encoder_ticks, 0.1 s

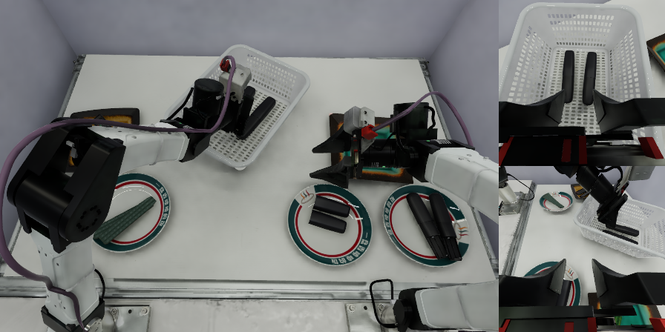R joints 0 88 47 -14 -72 -56, 309 -150 146, 17 95 -26, 99 -17 4, 54. L joints -29 121 73 22 0 2, 495 26 82, 78 -44 -45, -50 -87 -2, 57. Camera 1 5 707, 47 -1 -88, -2 -100 1
2053,3048,2586,1892,1234,1413,54,1716,3423,2878,2294,2045,2067,57

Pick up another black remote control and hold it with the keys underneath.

2087,3092,2639,1803,1218,1353,54,1710,3464,2911,2319,2096,2078,58
